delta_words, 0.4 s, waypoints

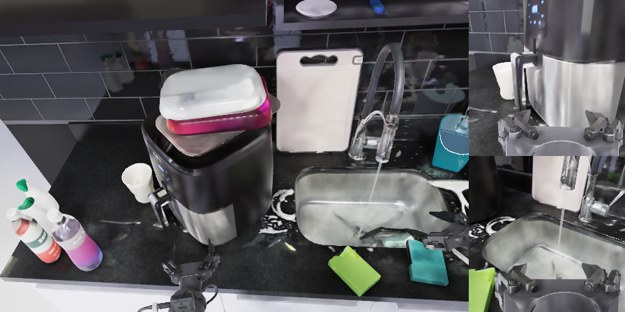R 409 777 480, -42 56 71, 86 0 51, 89. L -172 778 446, -11 28 95, 99 -2 12, 89. Camera 899, -6 72 69, 100 8 0

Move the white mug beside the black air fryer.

L left 161 up 14 away 23 tipnear 9 cw 2
